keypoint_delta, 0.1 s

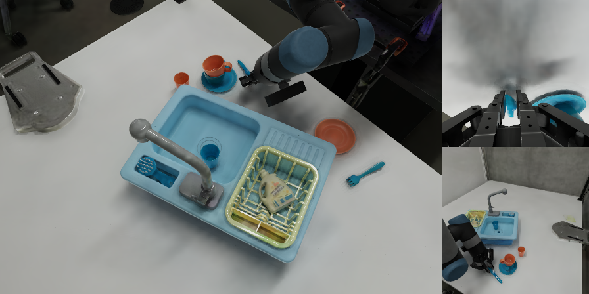R 77 659 535, -23 85 47, -89 0 -45, 14. Camera 685, -2 89 45, 100 2 0

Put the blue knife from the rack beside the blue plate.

R500500500491501495509501505
